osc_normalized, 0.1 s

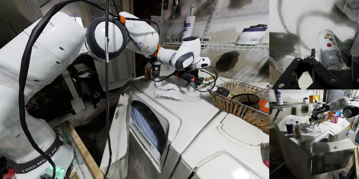R 824 -307 57, 40 -18 -90, 40 92 0, 57. Camera 117 -384 389, 62 58 -52, 67 -74 -4

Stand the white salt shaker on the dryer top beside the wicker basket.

[-0.021, 0.009, 0.044, 0.000, 0.000, 0.000, -0.54]
